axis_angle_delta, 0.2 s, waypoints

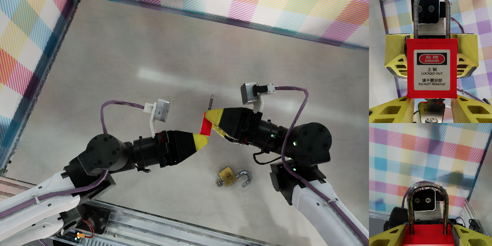R 293 -4 283, 9 99 7, 19 5 -98, 38. L 242 2 275, 43 -90 2, -19 -7 98, 32. Camera 142 16 748, 26 6 -96, 23 -97 1

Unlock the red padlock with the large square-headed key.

right position: 0.1 -0.1 -0.2; rotation: -0.38 0.67 0.63 0.6; gripper: 0.0
left position: -1.1 -0.3 -0.1; rotation: 0.21 0.20 -0.96 2.5; gripper: 3.1
